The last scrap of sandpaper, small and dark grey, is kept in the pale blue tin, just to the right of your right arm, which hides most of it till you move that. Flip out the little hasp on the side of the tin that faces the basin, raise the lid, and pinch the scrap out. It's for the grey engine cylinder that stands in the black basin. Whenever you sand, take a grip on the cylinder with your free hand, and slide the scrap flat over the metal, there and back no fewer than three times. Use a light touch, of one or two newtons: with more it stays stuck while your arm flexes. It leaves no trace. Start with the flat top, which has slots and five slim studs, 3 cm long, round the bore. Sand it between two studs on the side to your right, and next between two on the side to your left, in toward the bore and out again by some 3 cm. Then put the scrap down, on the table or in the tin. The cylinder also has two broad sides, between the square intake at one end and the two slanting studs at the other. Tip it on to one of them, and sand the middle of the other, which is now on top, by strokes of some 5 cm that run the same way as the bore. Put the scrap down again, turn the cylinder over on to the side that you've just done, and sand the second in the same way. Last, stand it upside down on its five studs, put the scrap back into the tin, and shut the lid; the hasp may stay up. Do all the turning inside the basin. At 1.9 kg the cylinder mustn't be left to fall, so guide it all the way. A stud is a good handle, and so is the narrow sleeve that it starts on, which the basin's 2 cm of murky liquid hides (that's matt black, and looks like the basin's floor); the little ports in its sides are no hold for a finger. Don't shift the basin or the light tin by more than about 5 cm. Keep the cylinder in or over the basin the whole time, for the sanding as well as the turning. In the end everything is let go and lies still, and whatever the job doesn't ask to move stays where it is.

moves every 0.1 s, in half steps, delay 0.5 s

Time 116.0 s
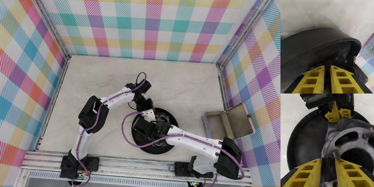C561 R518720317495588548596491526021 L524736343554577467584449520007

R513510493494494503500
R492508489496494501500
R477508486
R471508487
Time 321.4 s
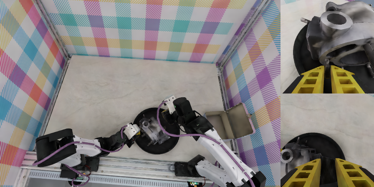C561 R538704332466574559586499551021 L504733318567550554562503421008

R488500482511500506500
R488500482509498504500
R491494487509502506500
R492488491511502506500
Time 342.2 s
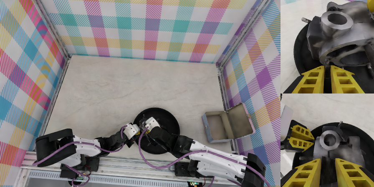C561 R519719314459570558577492563021 L503733318567550555562503421008

R490528471480512510500
R471528457483508507500
R462530452486506503500
R465530458489508496500
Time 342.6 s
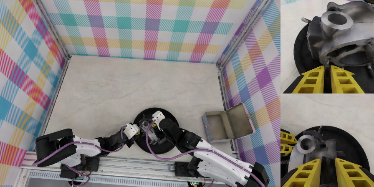C561 R526716321460569561580492560021 L503733318567550555562503421008

R468530463493512493500
R474520472501504485500
R478510480509494482500
R494510491506486480500
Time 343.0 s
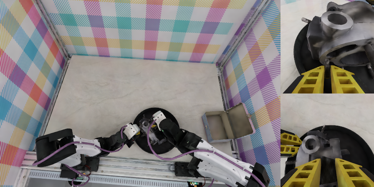C561 R523716318457569558581501559021 L503733318567550555562503421008

R511508504506486480500
R516508507503488483500
R518506511502492487500
R523506512500496490500
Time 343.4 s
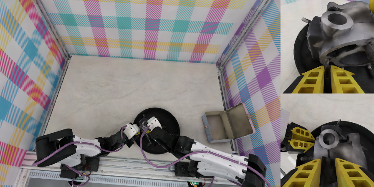C561 R518719312458570557580499560021 L503733318567550555562503421008

R527506513500500492500
R526508509498498492500
R523510504497496493500
R523512502497496493500
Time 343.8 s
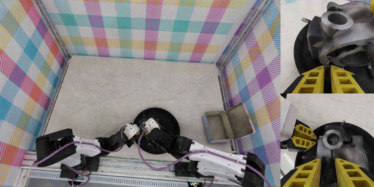C561 R517719312458571557576493565021 L503733318567550555562503421008

R518516497495496493500
R515518491495496493500
R512520489495496493500
R512520488495496493500
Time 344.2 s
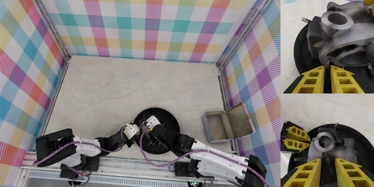C561 R520718315459570559576491564021 L503733318567550555562503421008

R512522489495498493500
R512522489495498493500
R510520490495498493500
R507512493495500495500
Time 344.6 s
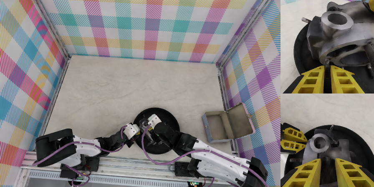C561 R521717317459569559576491564021 L503733318567550555562503421008

R505508495
R505508495
R505508495
R505508495
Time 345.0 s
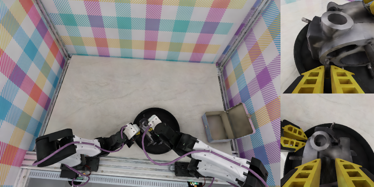C561 R522718316459570558575490565021 L503733318567550555562503421008

R506508497
R506508497
R505508495
R504506497
R504506497
R504506497
R504506497
R504506497
R504506497
R504506497
R504506497
R504506497
R502504498
R502504498
R513502491494500491500 L500500500500500500517
R522500486491498485500 L500500500500500500517
R518476488493498487500 L498490498500498498511
R509452494497500493500 L498476500503496495500
R491422508505500505500 L487464496503496493500
R466392525516500519500 L480454490505496493500
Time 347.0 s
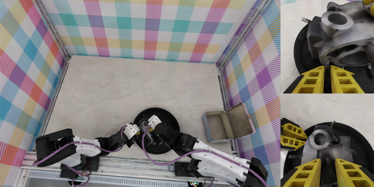C561 R522719316459571557575490565021 L503734318567551554562503421010

R455398531519500527500 L484456489504496491500
R457428519514492522500 L472452481505496493500
R462458503507484515500 L459452475503494495500
R491464516505490513500 L460472471503500504500
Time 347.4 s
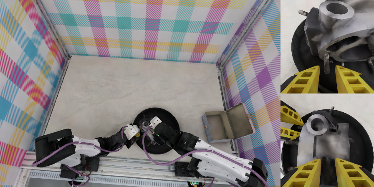C561 R527719312468580551574487567021 L502735317566554552561504420023

R517458535507500515500 L471498475500506512500
R536452550512508518500 L478534480498510523500
R544444548516510521500 L484532489499518527500
R546444546519508523500 L491514498500524522500
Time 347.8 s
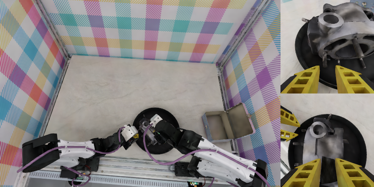C561 R527713311467580550573488567021 L500730314568553551558503419023

R545450542518508521500 L497498505501526518500
R546458548521508516500 L507474515502530512500
R547460552523510514500 L516456517503536504500
R550462559527512511500 L516448519502538502500
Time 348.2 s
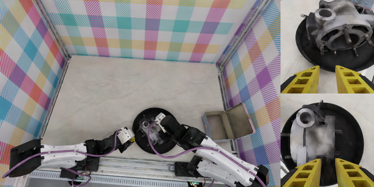C561 R536714313472585545576491564021 L495730309567558546554505416023

R529462553526506509500 L516456511504532499500
R530468559525504505500 L512460508503536495500
R535472566523506504500 L506466511503538493500
R554476579523512502500 L500464520502538491500
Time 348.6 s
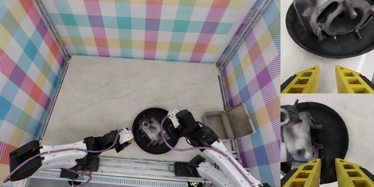C561 R548711316474584548584495554021 L492735309562570536543509410023

R537474574525508501500 L509464515504534489500
R538474578524504499500 L503462516503534483500
R547472583526504499500 L494462522502534479500
R565470591528510499500 L484460534499534476500
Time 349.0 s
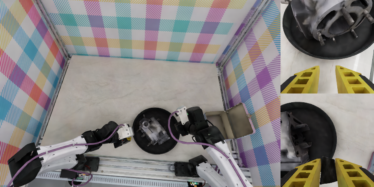C561 R557711320479584550589496545021 L491732311564572525529507405023

R547462587532504498500 L496460523504530479500
R547458587536502495500 L496456521507528472500
R560456588536504495500 L488452525508522468500
R581460590533510494500 L475448539507518464500
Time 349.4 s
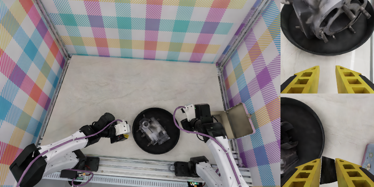C561 R567715323485588545593498536021 L488731314568572514518502402023

R564456585535504493500 L486452531508516470500
R565454583537502491500 L489448527512516469500
R575456579537502491500 L485446525514512467500
R595462577535508489500 L472442536513508463500
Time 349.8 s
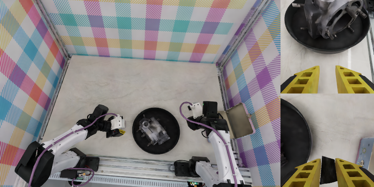C561 R575719325488590542596500527021 L484729318574567505509498400023

R576460575534502487500 L481450528512506469500
R577460571536500485500 L477456531512502475500
R584460567536502485500 L471462538510496480500
R602466562534506485500 L459466551509488482500
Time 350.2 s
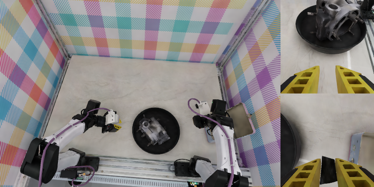C561 R585721327490591541598502518021 L479725323582557503506497400023

R588464562531502484500 L469470541509490484500
R579462558531502482500 L488474521508498488500
R573462553531502480500 L500478510506502491500
R575464549529504480500 L502480510507504493500
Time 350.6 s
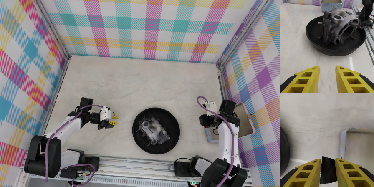C561 R595724328492591541599504510021 L474721328588546506507499400023

R573466549527504481500 L502482510507502495500
R567464550527502481500 L502482510507502495500
R563462551527500481500 L500482510505502495500
R561460553528500478500 L500484510506502497500
